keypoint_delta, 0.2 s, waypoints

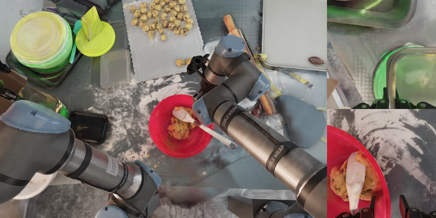R 70 915 295, -22 95 -22, 69 31 65, 36. L -670 894 311, 16 99 -6, 91 -17 -37, 9. Camera 1013, -8 96 28, 100 8 0

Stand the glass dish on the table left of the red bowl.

R503483502472488474527513526 L500500500492501504508498497
